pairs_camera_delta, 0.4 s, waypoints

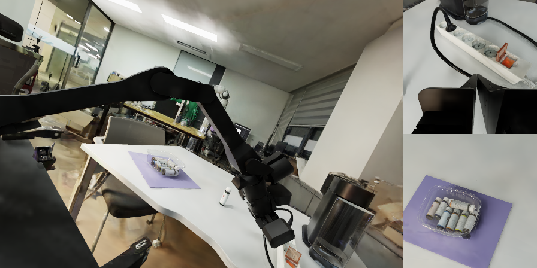R 191 270 478, 36 85 39, 20 33 -92, 0. Camera 305, 39 -92 -9

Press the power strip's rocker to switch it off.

position x=+26 y=+17 z=-66 rotation rx=-2.0 ry=+2.9 rz=-4.6
